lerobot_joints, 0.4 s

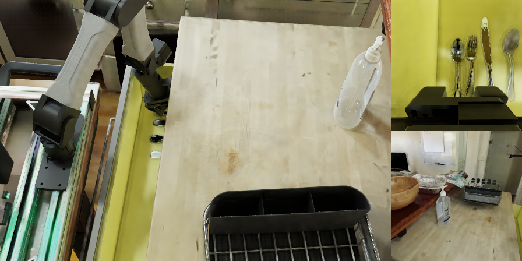R joints 64 150 63 8 22 61, 174 302 -206, 41 0 -91, 1 -100 1, 16. Camera 357 -538 1001, -5 54 -84, 100 9 0
{"j1.pos": 64.3, "j2.pos": 150.0, "j3.pos": 63.0, "j4.pos": 7.9, "j5.pos": 21.8, "j6.pos": 61.5, "grip.pos": 21}

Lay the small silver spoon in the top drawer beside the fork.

{"j1.pos": 64.4, "j2.pos": 150.3, "j3.pos": 63.6, "j4.pos": 7.2, "j5.pos": 22.1, "j6.pos": 61.7, "grip.pos": 0}
